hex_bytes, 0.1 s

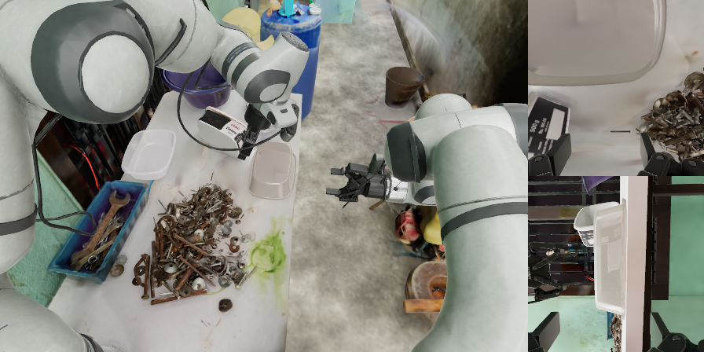R 208 712 636, -99 0 13, 0 100 0, 88. L -48 614 671, -33 94 5, -16 0 -99, 70. Camera 739, 1 74 68, 100 -1 0

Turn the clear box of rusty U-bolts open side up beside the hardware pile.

8008058038008008000008047F981780080080034B
